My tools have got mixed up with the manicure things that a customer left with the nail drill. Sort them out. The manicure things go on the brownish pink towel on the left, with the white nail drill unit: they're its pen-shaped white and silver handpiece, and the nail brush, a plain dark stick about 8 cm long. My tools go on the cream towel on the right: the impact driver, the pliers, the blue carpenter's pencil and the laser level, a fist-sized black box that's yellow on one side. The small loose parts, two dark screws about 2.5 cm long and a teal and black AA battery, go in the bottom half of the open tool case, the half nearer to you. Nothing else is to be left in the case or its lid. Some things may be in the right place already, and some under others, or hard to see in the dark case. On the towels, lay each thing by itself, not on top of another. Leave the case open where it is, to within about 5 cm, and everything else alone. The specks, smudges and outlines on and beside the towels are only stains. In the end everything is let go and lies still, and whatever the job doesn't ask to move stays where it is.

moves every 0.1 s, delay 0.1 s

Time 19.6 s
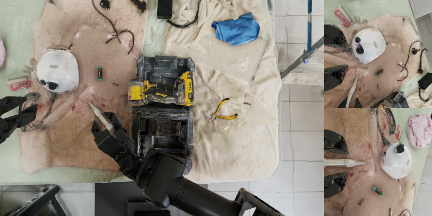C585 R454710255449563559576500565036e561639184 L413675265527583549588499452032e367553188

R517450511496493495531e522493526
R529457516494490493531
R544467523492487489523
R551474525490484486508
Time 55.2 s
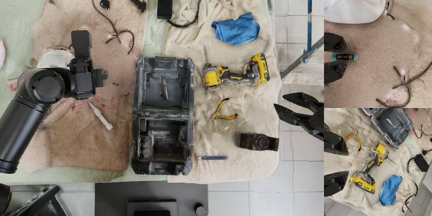C585 R591673266464582543577500564032e630559177 L452715295498596529600501504013e414625212

L499474500
L499485500
L499495500e502503497
L499500498e503503497
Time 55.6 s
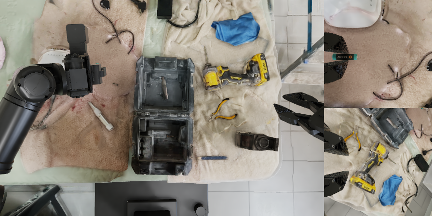C585 R591673266464582543577500564032e630559177 L451708295498595530600500504013e412624212

L502500499
hold
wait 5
L504488496
L507477493500501500490
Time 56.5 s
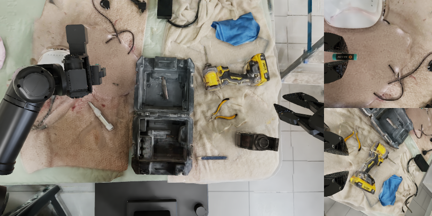C585 R591673266464582543577500564032e630559177 L451708295499595530600500504013e413625211

L523473479500504499490
L534475465500505500490
L547486454500506499490
L551493451500506498490
